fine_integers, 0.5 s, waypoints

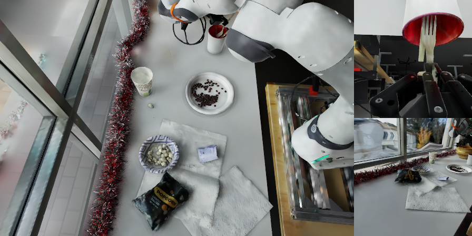R 315 -513 163, -79 -4 -61, 6 -100 0, 10. Camera 451 331 851, 4 -46 -89, -100 -9 0
31459,-51333,16269,27991,836,-13716,986

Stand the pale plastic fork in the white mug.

32663,-51349,12663,28253,686,-13303,27
